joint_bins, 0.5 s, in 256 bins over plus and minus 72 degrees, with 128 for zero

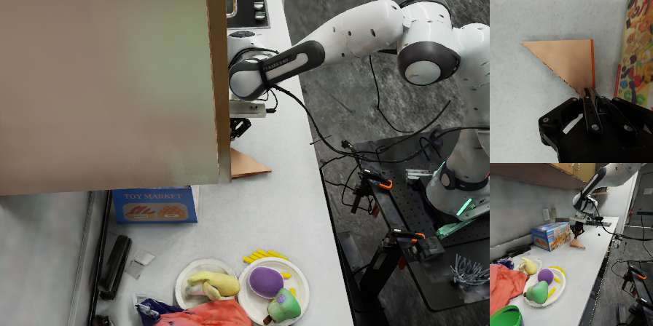R joints -15 35 -13 -95 32 128 45, 649 -257 50, 19 24 -95, 98 -5 18, 9. Camera 793 631 1064, -14 -61 -78, -98 21 1

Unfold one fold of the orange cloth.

128 128 128 128 128 128 128 0
